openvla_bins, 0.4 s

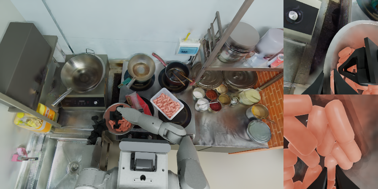R -236 201 1420, -38 39 84, -92 -10 -37, 11. L -296 202 1336, 11 -49 87, 94 -24 -25, 13. Camera 1408, 2 -40 -92

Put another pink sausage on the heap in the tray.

131 123 119 128 128 128 17 128 128 128 128 128 128 23
